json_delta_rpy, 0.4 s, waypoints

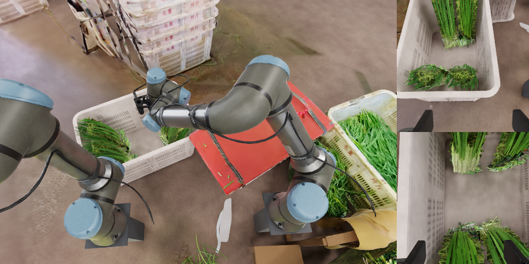R 482 193 431, -10 23 -97, 93 36 -1, 88. L 302 675 666, 20 -53 -82, -93 -36 0, 88. Camera -119 -15 1387, 48 -1 -88, -7 -100 -2

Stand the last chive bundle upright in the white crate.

{"right": {"position": {"x": -0.1, "y": 3.7, "z": 71.9}, "rotation": {"roll": 13.9, "pitch": 5.1, "yaw": 0.3}}, "left": {"position": {"x": 0.1, "y": -0.2, "z": 0.2}, "rotation": {"roll": -0.1, "pitch": 0.0, "yaw": 0.0}}}
